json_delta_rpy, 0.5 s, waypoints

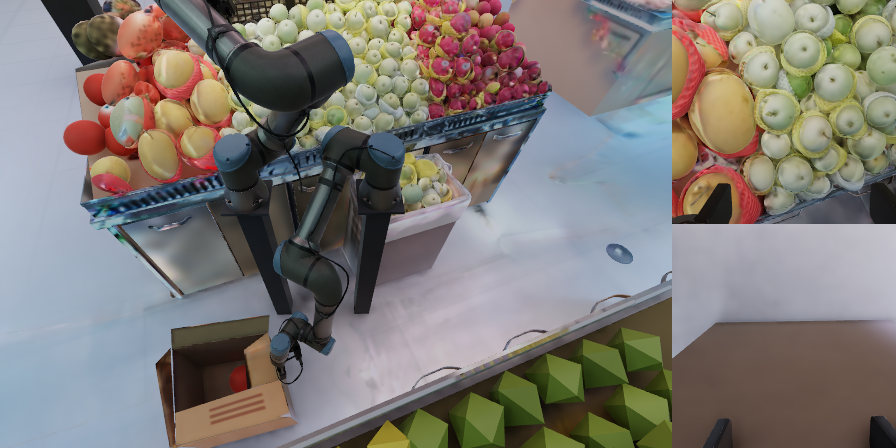R -407 190 331, -5 14 -99, -94 -35 0, 87. L 367 296 1469, 47 1 -88, 1 -100 0, 88. Camera -745 -70 1891, 59 -1 -80, -1 -100 0

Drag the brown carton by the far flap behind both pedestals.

{"right": {"position": {"x": 0.3, "y": 14.1, "z": 1.4}, "rotation": {"roll": 0.5, "pitch": 0.2, "yaw": 0.6}, "grip": 0.99}}
